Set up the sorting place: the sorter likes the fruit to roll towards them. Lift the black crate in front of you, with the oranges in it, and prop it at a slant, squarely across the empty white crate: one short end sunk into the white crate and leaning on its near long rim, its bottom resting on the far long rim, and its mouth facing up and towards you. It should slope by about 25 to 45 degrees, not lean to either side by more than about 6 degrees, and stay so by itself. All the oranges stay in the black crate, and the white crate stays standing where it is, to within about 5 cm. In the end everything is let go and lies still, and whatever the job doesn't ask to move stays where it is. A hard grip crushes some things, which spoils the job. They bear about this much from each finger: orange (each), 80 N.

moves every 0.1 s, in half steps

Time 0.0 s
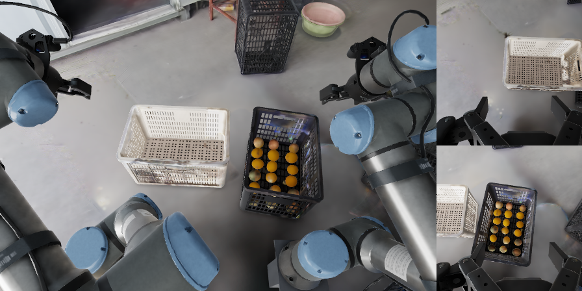C557 R593634373503589545600498497088 L402633377501589546600499500087

R503504504 L511504505
R507510507498500500500 L523510509498500500500
R512520515496502501500 L545520518496502501500
R516528518494502501500 L559528522494502501500
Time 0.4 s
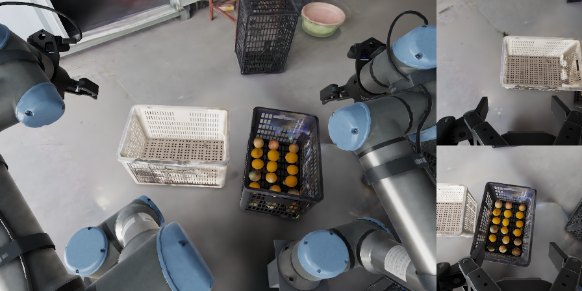C557 R594636375503590544600499496088 L407636379501590544600499499087

R522538525492502501500 L585538533492504501500
R526546529490502501500 L600546537490504501500
R531554536488504502500 L617554545488506502500
R533556538488504502500 L623558546488504502500
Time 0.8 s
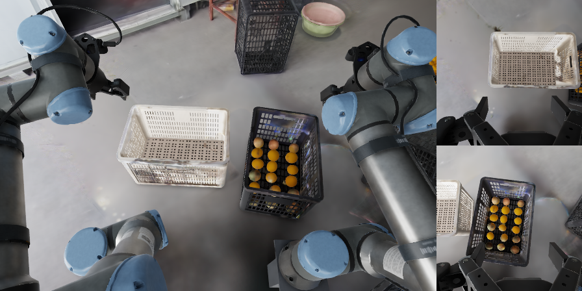C557 R599645381503592538600499494088 L426644386502592538600500497087

R535560540488504502500 L630560549488504502500
R535558538490504501500 L628558550490504501500
R535560538490504501500 L626558550490506501500
R533562538488504502500 L626560550488506502500
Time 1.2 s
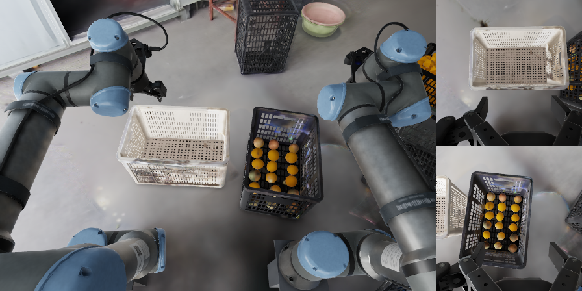C557 R606656388503595531600500492088 L449655395502595532600500494087

R533564538488504502500 L625562548488504502500
R533562538488504502500 L625562548488504502500
R535562538490504501500 L625564548490504501500
R533564538490504503500 L626564550490506501500
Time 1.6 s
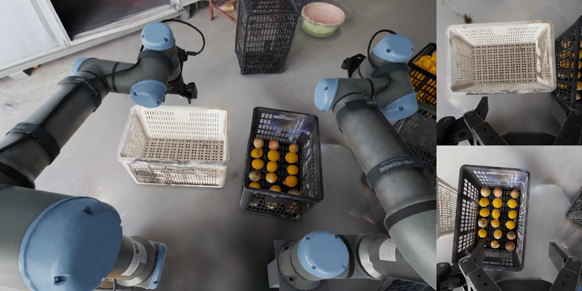C557 R612668394503597524599500489088 L473667404502597524600500491087

R534566540490504503500 L625566548490504501500
R533566538488504502500 L623566548488504502500
R533568538488504502500 L621570547488504502500
R533570538490504501500 L621574547488506502500
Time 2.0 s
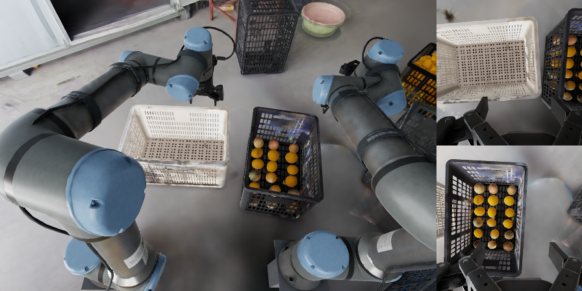C557 R618680401502599517599500486088 L495680413502599517599501488087

R533574538490504501500 L621576545490504501500
R531574538490504501500 L621578547490504501500
R531578536490504501500 L619580545490504501500
R531582536490504501500 L617584543490506501500
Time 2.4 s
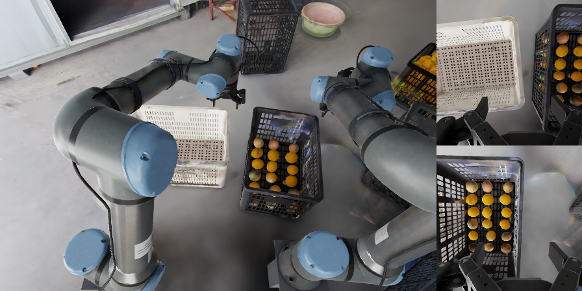C557 R624694408501599510599500484088 L517694421501599511599501485087

R531588534490502501500 L612588542490504501500
R531590534490502501500 L610592540490504501500
R529596533492502501500 L604598539490504501500
R529600533492504501500 L602604537490504501500
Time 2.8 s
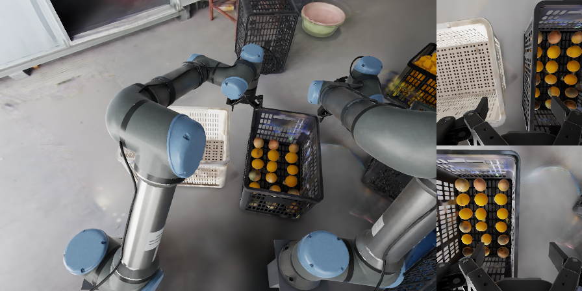C557 R629711414501600504598500482088 L537711429500600504598500482087

R524606527492504501500 L587608531492502501500
R521606523492502501500 L576610526492502501500
R514596514 L551598518
R511584511 L536586513
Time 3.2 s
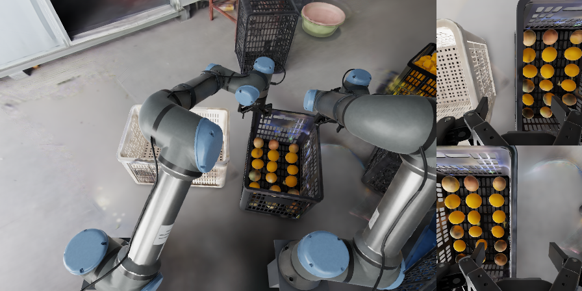C557 R632730418500600500598500481088 L549730434500600500598500481087

R505562505 L517562506
R502550502 L510548503
R502526500 L504524499
R502512498 L502514498
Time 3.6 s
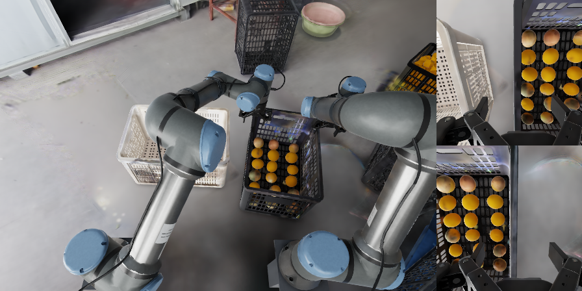C557 R633737418500600500598500481088 L551738434500600500598500481087

hold
hold
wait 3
R500510500500502500469 L500510500498502500469
R500518500500502500469 L500518500498502500469
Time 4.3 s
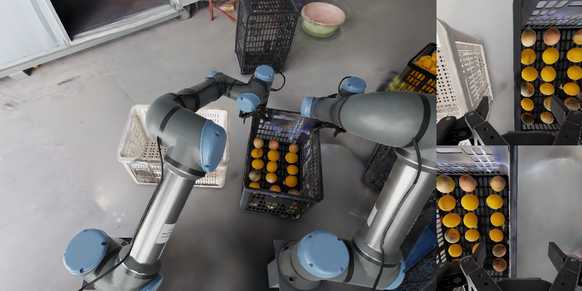C557 R633738418500600500598500481078 L551739434500600500598500481078

R498540500500500500470 L500536500500500500470
R498554500498500500487 L498548502502498500486
R498572500 L498570500
R498578500 L498578500
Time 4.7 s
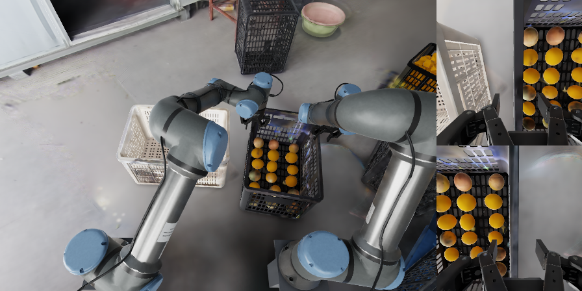C557 R633748418500600500598500480056 L551749434500600500598500481056

R498578502 L498576500
R498574498 L498570500
R498560500 L498558500
R498552498 L498550500
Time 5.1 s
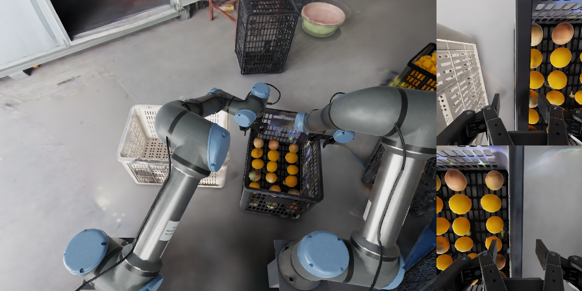C557 R633761418500600499598500480056 L551761434500600500598500481056

R498536500 L498534500
R498526502 L500526502
R498514500 L500512502
R498506502 L500504502
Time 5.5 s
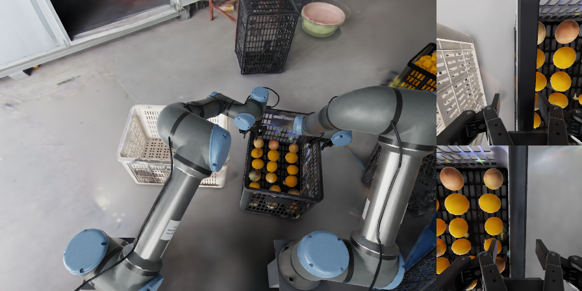C557 R633765418500600499598500480056 L551766434500600500598500481056

hold
hold
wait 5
R500500500500500500460 L500498500500500500460
R498500500500500500460 L500498500500500500460
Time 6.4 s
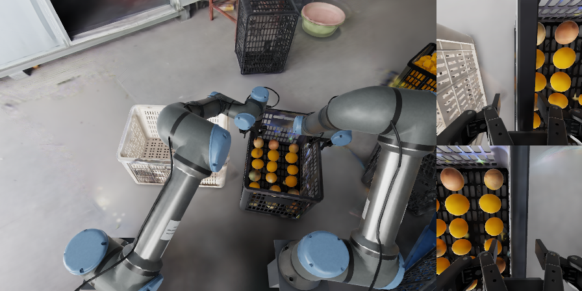C557 R633765418500600499598500480047 L551765434500600500598500481047

R498500500500500500460 L500500500500500500460
R496500501500500500461 L502500500500500500460
R498500500500500500477 L502500500500500500476
R500500500500500500483 L498500500500500500482
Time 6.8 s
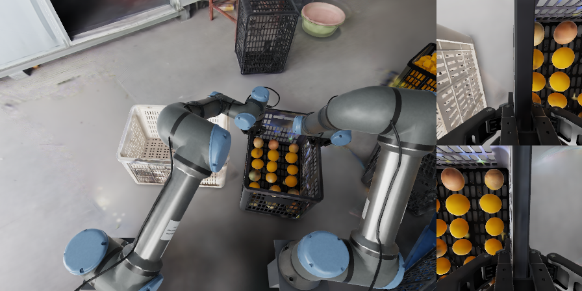C557 R632765418500600499598500480018 L551765434500600500598500481018

R500500498500500500483 L498502500500500500482
R500500498500500500483 L498502500500500500482
R499494494504500499490 L499494496
R498486488506500499490 L499486490504500499490
R495476480508500499490 L498476482508500499490
R495466478510500499490 L497466478512500498490
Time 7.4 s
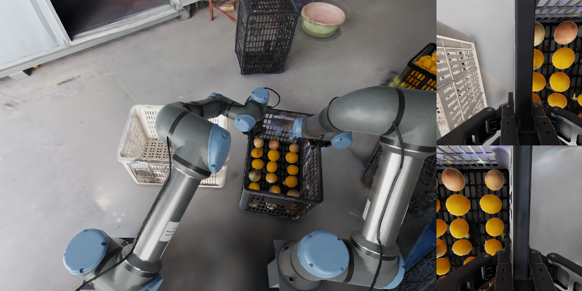C557 R632763416500600502598500480018 L551764432500600502598500481018

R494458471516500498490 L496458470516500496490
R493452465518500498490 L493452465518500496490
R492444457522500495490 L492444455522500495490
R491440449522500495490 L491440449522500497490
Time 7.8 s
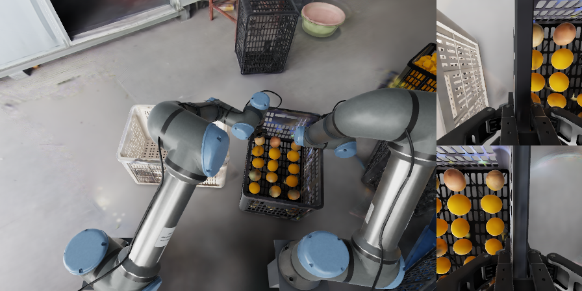C557 R630754408503599514598500481017 L549754425503599515598500481017

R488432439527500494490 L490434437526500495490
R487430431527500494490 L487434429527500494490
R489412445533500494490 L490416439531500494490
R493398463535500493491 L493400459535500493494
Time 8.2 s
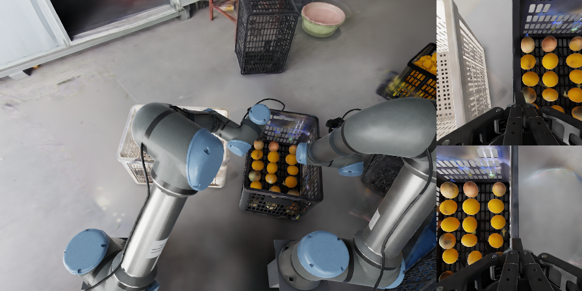C557 R628740398506594533598500481000 L547740414506594533598500481000

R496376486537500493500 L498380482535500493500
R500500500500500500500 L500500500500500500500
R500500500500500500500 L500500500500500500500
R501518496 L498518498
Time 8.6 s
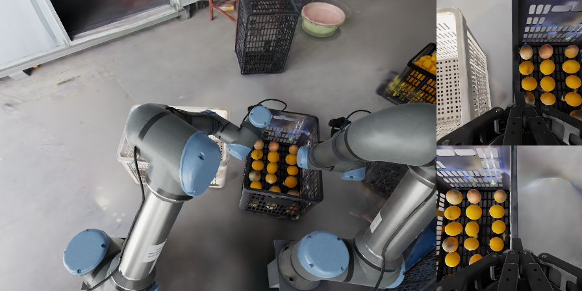C557 R628735396508592539598500481000 L547734413507592540598500481000

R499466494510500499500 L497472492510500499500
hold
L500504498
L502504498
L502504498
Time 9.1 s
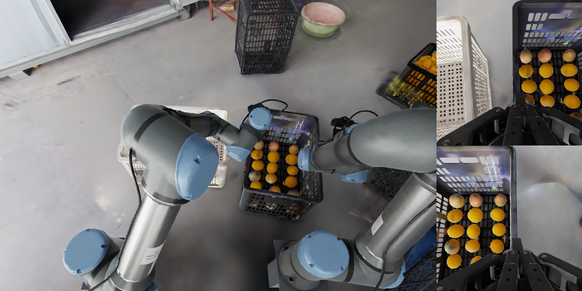C557 R628732396508591541598500481000 L547732413508591542598500481000

R503500508496500501540 L503504506494500501540
R504500516490500501540 L504504516490500501540
R507504535480500505540 L507506535478500503540
R508508547473500506540 L508510547473502506540
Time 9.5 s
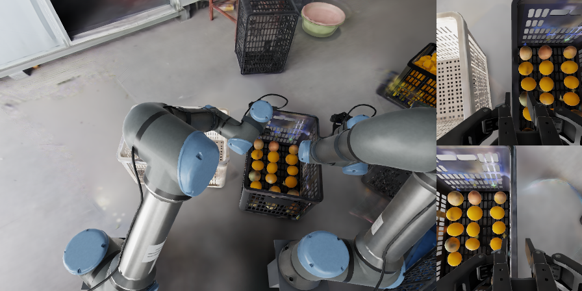C557 R629733400506594533598500481034 L548733416506594533598500481032

R512518563467500506534 L510520561465502507535
R513526565463500507521 L513530565461502507524
R515546565463500507508 L511548565461500507511
R512558559465500507500 L510562561465500507500
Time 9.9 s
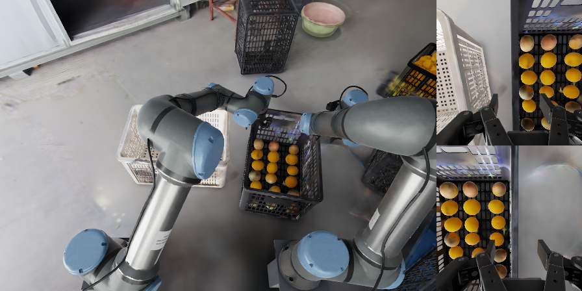C557 R631739412502599510598500481061 L550739428502599510598500480061

R510576543474500505500 L508580543474500505500
R506582529482502504500 L506588529482500504500
R502588512492502503500 L502590512492500501500
R501584504 L499586506
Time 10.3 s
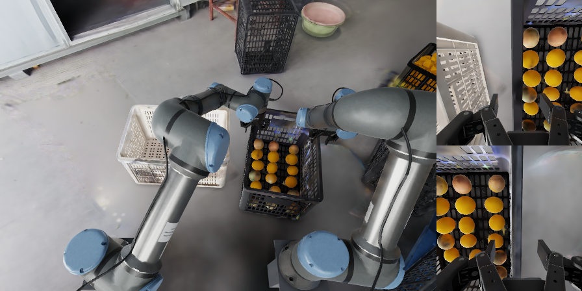C557 R632754417500600500598500480061 L552754433500600500598500480061

R500570500 L498572500
R499558496 L498564498
R500540498 L498544498
R500530498 L498534500
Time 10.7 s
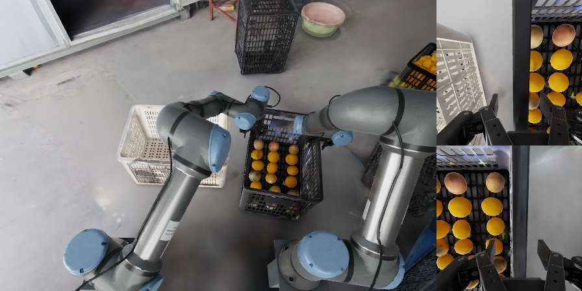C557 R632763417500600500598500480061 L551764433500600500598500480061

R500516498 L498516500
R500506500 L498508500
hold
hold
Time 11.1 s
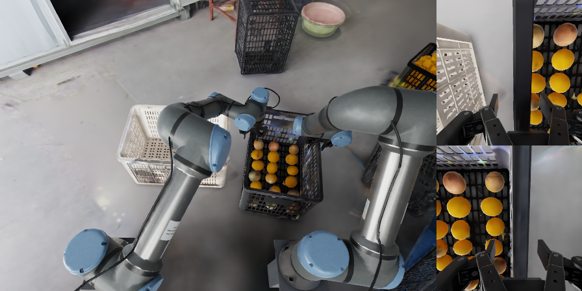C557 R632765417500600500598500480061 L551766433500600500598500480061

R500500500500500500460 L500500500500500500460
R498500500500500500460 L500500500500500500460
R498500500500500500460 L500500500500500500460
R498500500500500500460 L500500500500500500460
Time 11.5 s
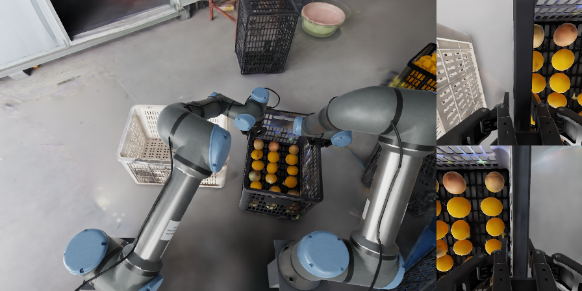C557 R632765417500600500598500480023 L551766433500600500598500480024

R498500500500498500473 L500500500500500500471
R498500500500500500481 L502498500500500500481
R496500501500500500483 L502498500500500500482
R498500500500500500483 L502498500500500500482
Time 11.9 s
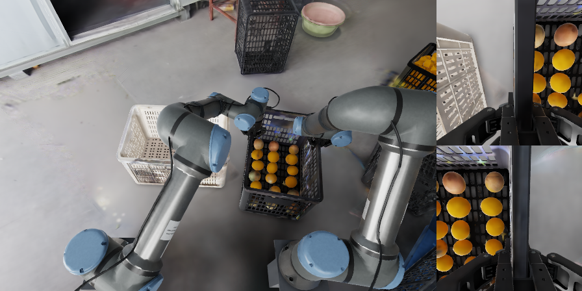C557 R632765417500600500598500479018 L551766433500600500598500480018

R498500500500498500483 L502498500500500500482
hold
R497494494504500499490 L499490496502500500490
R496490488506500499490 L497482494506500499490
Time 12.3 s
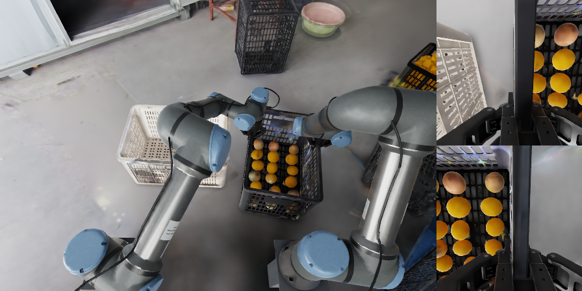C557 R632765417500600501598500480018 L551766432500600500598500480018

R495478480508500497490 L496470486510500499490
R495470478510498497490 L496462482512500498490
R494458469514498496490 L495452474516500498490
R493454465518500498490 L494448469518500496490
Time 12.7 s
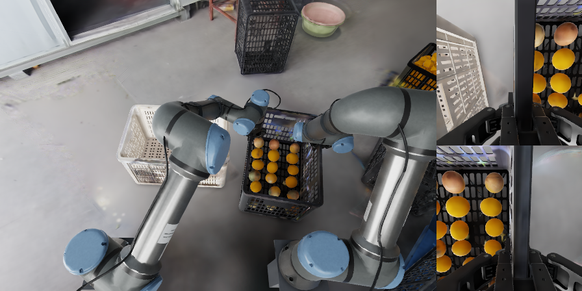C557 R631759412502600508598500481018 L550760428501600507598500480018

R490446455520500497490 L493440459522500495490
R489442449522500495490 L489436451524500495490
R488434437526500495490 L488428441527500494490
R487430431529500494490 L487424435529500494490
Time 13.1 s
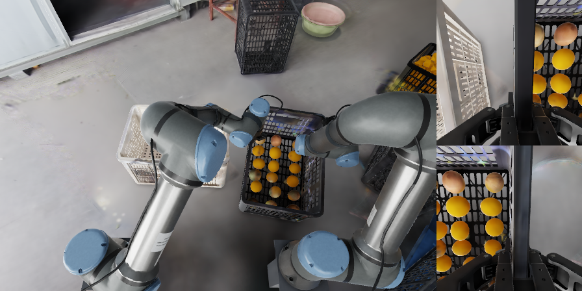C557 R629749402505597523598500480018 L548749418504598522598500480018

R489412445533500494490 L491406449533500494490
R493396463535500491490 L493392465537500493490
R497372490537500491490 L499370490537500491490
R500362498535500493490 L501360496535500491490
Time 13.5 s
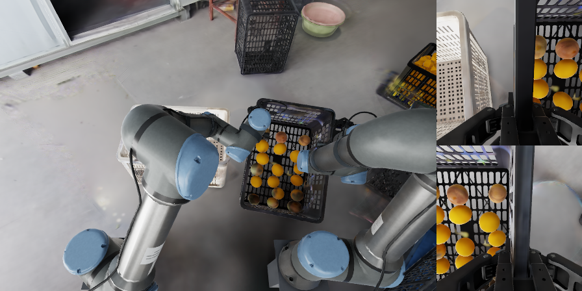C557 R628730395509590543598500480018 L547730412508590542598501480018

R501352506529500494490 L503350506527500494490
R501352504524500495490 L502350502524500495490
R501352504516500496490 L502352502516500496490
R499352506512498498490 L502352502512500496490
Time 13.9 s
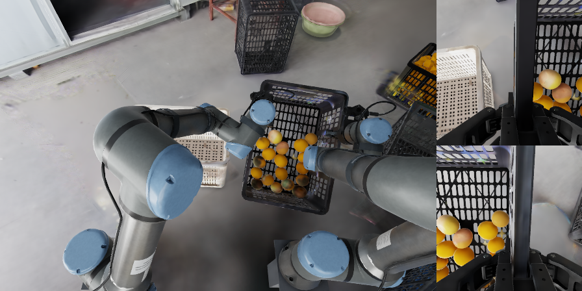C557 R628707395511584553598500480018 L547707412510584553598500480018

R499350506508498499490 L500350502506500499490
R495350505 L498350502
R482352504 L486352502
R473352506 L476354501
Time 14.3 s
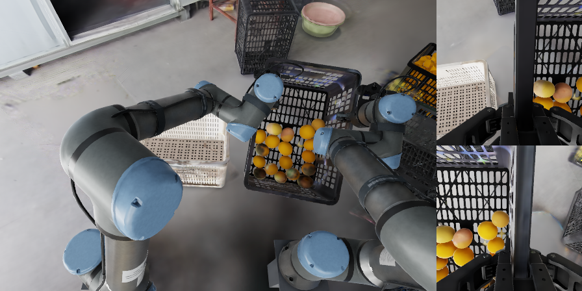C557 R626678395511583555598499480018 L545678412510583555598501481018

R452358506 L456360500
R442362508 L445366499502498498490
R421376510502496500490 L423378500
R411382514 L413384501
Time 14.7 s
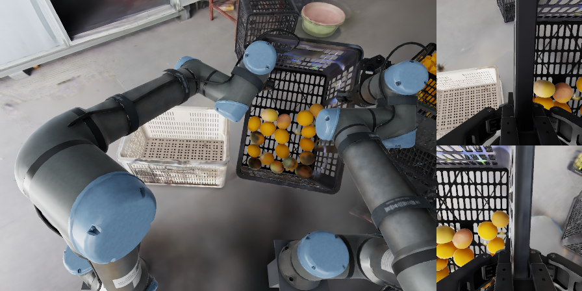C557 R615655396511583555598499481018 L534655412510583555598501482018

R391404516502494500490 L396404506502496500490
R384418519504496501490 L386418507
R370450527502494502490 L374448511502494498490
R363466534502494502490 L367468514
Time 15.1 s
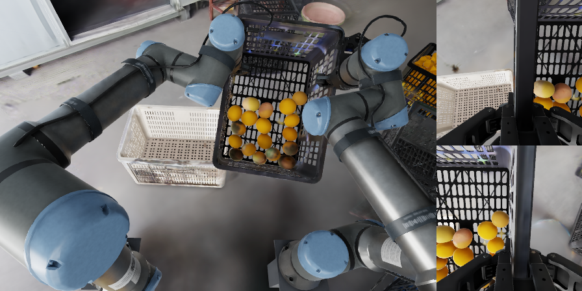C557 R593643400509582556599500484018 L512642414508583556599501485018

R362484540502494500490 L365488520500494498490
R362488542502494500490 L366490524
R365494548502494500490 L369494529502494500490
R365494550502494502490 L369494533
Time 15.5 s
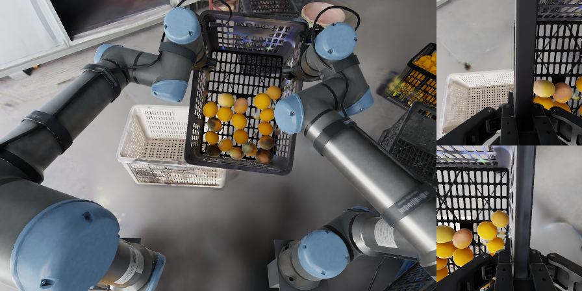C557 R569642408508582556599499488018 L486642419506583556599501488018

R368494558502494502490 L372492541502494500490
R369492560502494502490 L373492543
R371494565 L375496549502496498490
R372494567502496500490 L378496552502496498490
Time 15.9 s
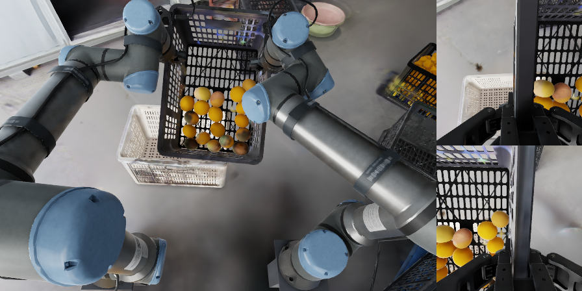C557 R545642419506582557600499491018 L462642427505583556600500491018

R374502571502496500490 L381504558
R378510573 L383512562
R382530572500496502490 L388528565502498500490
R387540575 L394540566
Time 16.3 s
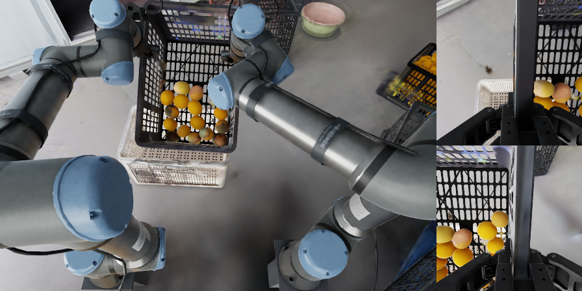C557 R523646432505582557600499493018 L440646438503583556600500494018

R397562572 L402560565
R402574569 L408574565
R419588559 L425590556
R430592554 L436596551
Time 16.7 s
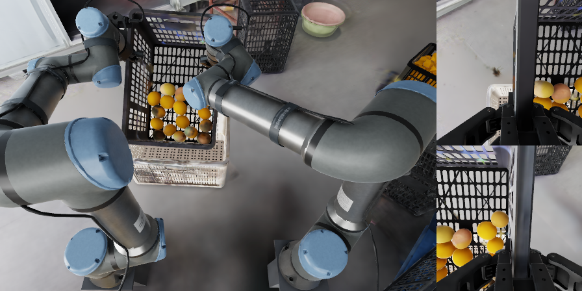C557 R506661444504582557600499494018 L424660450503582557600500494018

R451592539 L456596536
R462586531 L467588529
R478570517 L484574516
R485562512 L491566511
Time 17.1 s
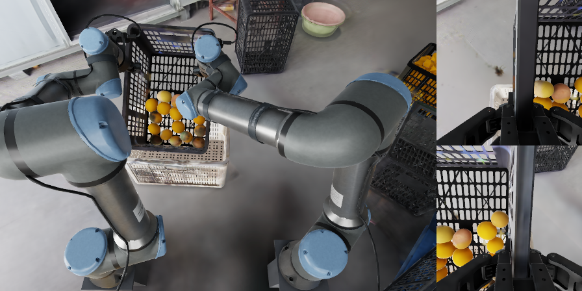C557 R500677449504582557600499494018 L418676454503582557600500494018

R493544505 L499546504
R494532503 L498536502
R496514503 L502516500
R496504503 L502506502
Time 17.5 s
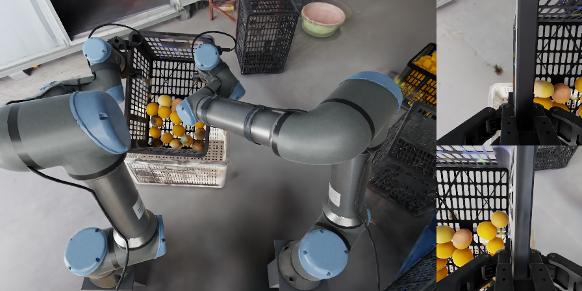C557 R500683449504582557600499494018 L417683455503582556600500494018

R496496503 L502496502
R496494503 L502496502
R496494503 L502496502
R496494503 L502496502
R496494503 L502496502
R496494503 L502496502
R496494503 L502496502
R496494503 L502496502
R496494503 L502496502
R496494503 L502496502
R496494503 L502496502
R498500502 L502502502
R498508502 L502510502
R499522504 L502524500
R499532504 L504536499
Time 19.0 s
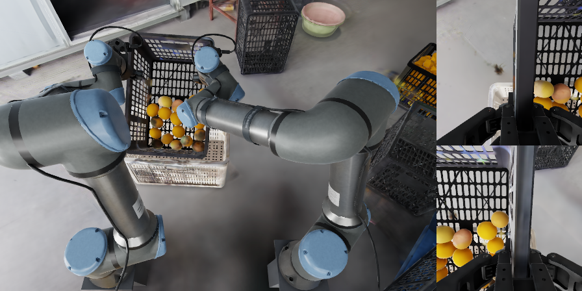C557 R500687449504582557600499494018 L417686455503582557600500494018

R499540504 L504544499
R501542504 L504544501
R500538502 L504540501
R500534502 L504536499
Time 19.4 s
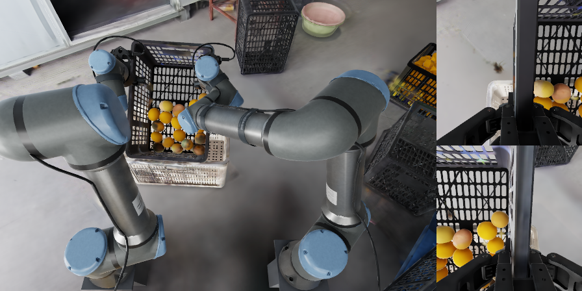C557 R500695449504582557600500494018 L417694455503582557600500494018

R500524502 L504528499
R499520504 L504522499
R499512504 L502514502
R498510502 L504512499
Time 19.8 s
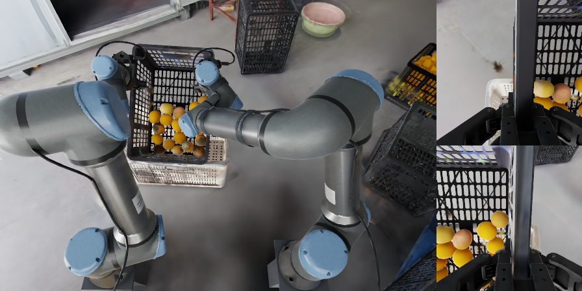C557 R500699449504582557600499494018 L417698455503582557600500494018

R500506502 L504510499
R500506502 L504508499
R498506502 L504508501
R498504502 L502506502
